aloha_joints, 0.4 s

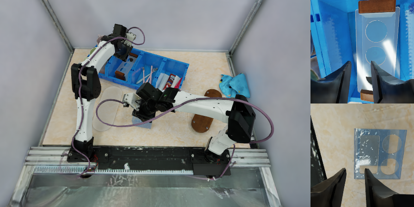R joints 63 89 68 -35 -8 -16, 157 33 137, 10 55 -83, 99 -16 1, 30. L joints -15 133 125 -44 -4 15, 557 172 123, 59 -9 -80, -42 -88 -21, 30. Camera -184 -14 874, 49 -1 -87, 1 -100 2
[-0.268, 2.326, 2.174, -0.773, -0.075, 0.259, 0.36, 1.098, 1.555, 1.186, -0.618, -0.146, -0.274, 0.36]

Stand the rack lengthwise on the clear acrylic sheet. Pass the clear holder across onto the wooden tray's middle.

[-0.285, 2.434, 2.192, -0.717, -0.186, 0.287, 0.36, 1.109, 1.667, 1.101, -0.407, -0.142, -0.267, 0.35]
